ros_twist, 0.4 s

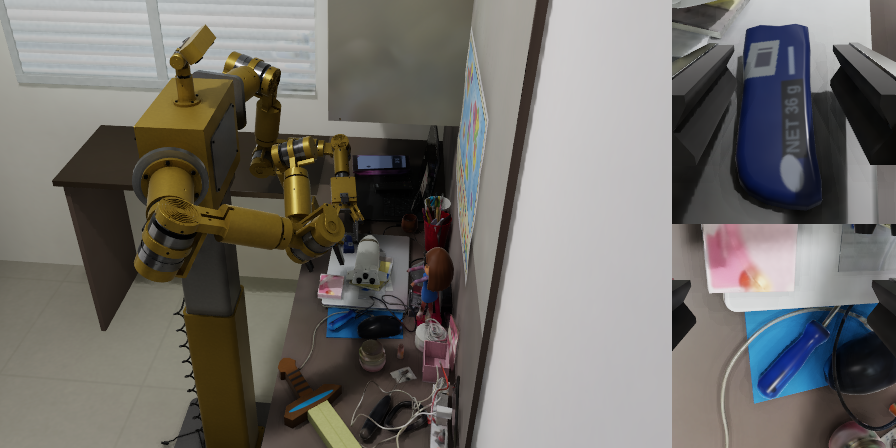R 307 -44 131, 32 2 -95, 95 2 32, 80. L 343 207 46, 14 -86 -48, -99 -16 0, 46. Camera 485 -1560 1322, -8 82 -56, 100 10 0

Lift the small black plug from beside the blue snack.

right_twist: {linear: {x: 0.000, y: 0.000, z: 0.000}, angular: {x: 0.00, y: 0.00, z: 0.00}}
right_gripper: {position: 0.081}
left_twist: {linear: {x: 0.042, y: 0.150, z: 0.069}, angular: {x: -0.05, y: -0.02, z: 0.03}}
left_gripper: {position: 0.048}
